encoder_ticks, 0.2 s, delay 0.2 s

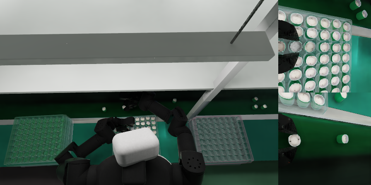R joints -58 -7 75 -57 -10 30 52, 491 86 25, -2 50 -87, 100 4 0, 30. L joints -15 34 -48 -122 -21 57 -62, 313 25 43, 2 -50 -86, -100 -5 1, 29. Camera 21 -14 1334, 41 -1 -91, -2 -100 0
1392,1964,2896,1395,1933,2390,2642,30,1883,2440,1503,658,1813,2700,1343,29

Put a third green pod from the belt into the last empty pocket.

1361,1912,2880,1247,1913,2498,2661,18,1856,2470,1507,559,1803,2783,1285,20
